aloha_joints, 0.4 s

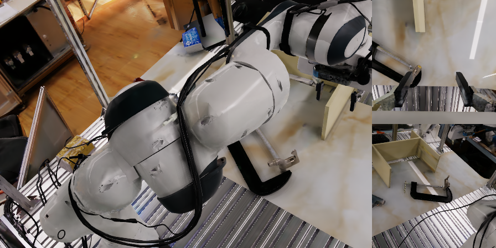R joints -87 43 76 -96 -44 103 39, 563 -312 285, 0 -1 -100, 4 -100 1, 75. Camera -80 -531 992, 40 54 -74, 63 -75 -20
[-1.517, 0.752, 1.326, -1.671, -0.764, 1.806, 0.685, 0.93]

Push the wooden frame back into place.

done
